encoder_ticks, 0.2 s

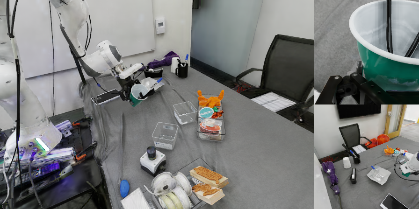R joints 9 15 3 -143 -71 151 -38, 473 56 93, 28 -39 -88, -89 -44 -10, 74. Camera 257 -727 611, 32 76 -57, 90 -44 -7
2146,2215,2087,426,1237,3771,1611,74

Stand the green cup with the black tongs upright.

2177,2250,2069,447,1127,3677,1730,73
